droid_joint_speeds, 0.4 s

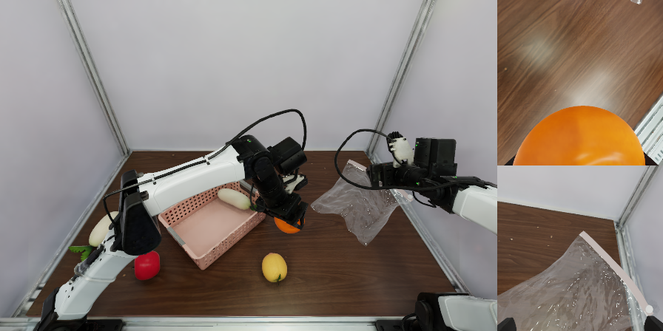R joints 1 62 44 -11 2 -9, 362 -401 207, 87 -2 -49, 6 -99 15, 95. L joints -63 139 144 -73 11 -22, 224 -103 147, 0 -42 -91, -67 -67 31, 77. Camera -173 1 651, 78 0 -63, 0 -100 0

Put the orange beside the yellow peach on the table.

[0.00, 0.00, 0.00, 0.00, 0.00, 0.00, 0.00, -0.03, -0.07, -0.64, 0.73, 0.04, -0.10, 0.24]
